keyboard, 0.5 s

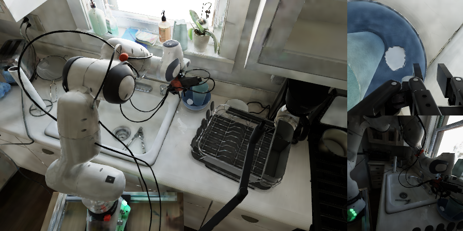R 43 916 844, 16 99 4, -95 17 -25, 24. Camera 1014, 0 79 61, 100 0 0

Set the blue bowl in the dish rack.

> d3 f20 w1 x1
